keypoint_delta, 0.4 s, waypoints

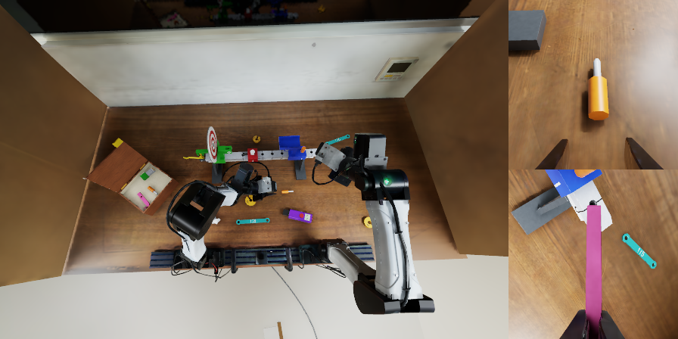R 260 619 254, -2 84 55, 46 -48 75, 7. L 76 874 226, 86 50 5, 5 1 -100, 30. Camera 909, -1 94 35, 100 1 0

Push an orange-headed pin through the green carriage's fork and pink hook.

R500500500503496506497503495 L522514498500501505501501496
